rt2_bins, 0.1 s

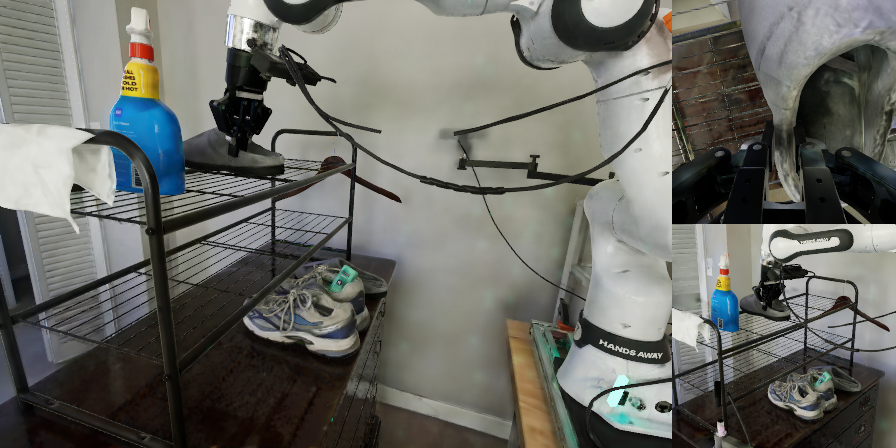R 697 133 380, 22 -3 -98, -16 -99 0, 17. Camera 276 681 434, 35 -90 -28, -93 -37 5

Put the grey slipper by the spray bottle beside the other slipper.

0 127 128 129 128 128 128 254
